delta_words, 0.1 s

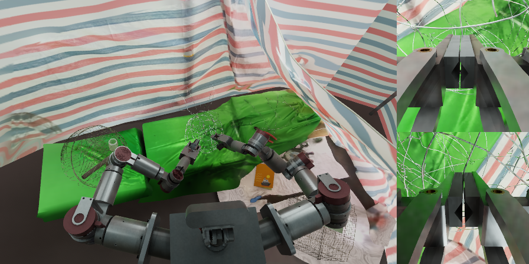R 76 1169 578, -42 72 55, -65 -66 37, 2. L -22 1201 566, 25 60 76, 91 11 -39, 1. Camera 1418, -1 89 47, 100 1 0

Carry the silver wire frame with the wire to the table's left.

R left 17 down 3 away 14 tipaway 1 ccw 11 close 2 L left 10 down 7 near 10 tipaway 2 ccw 11 close 1
